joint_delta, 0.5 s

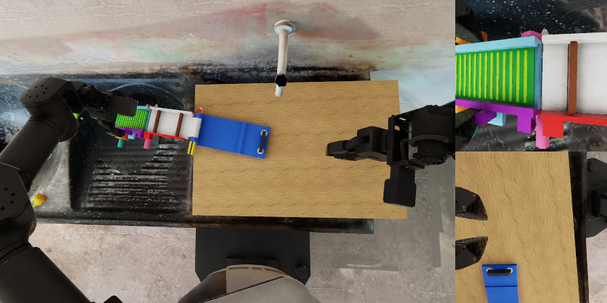R joints 100 -108 -98 -105 0 -49 68, 361 -213 161, -5 41 -91, 18 90 39, 24. L joints 84 129 49 -60 25 -10 -58, 502 414 -12, -4 -12 -99, -98 20 1, 87. Camera 281 -5 890, 12 9 -99, 1 -100 -9

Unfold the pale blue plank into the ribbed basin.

R500500500500500500500501 L510508502506502503510460
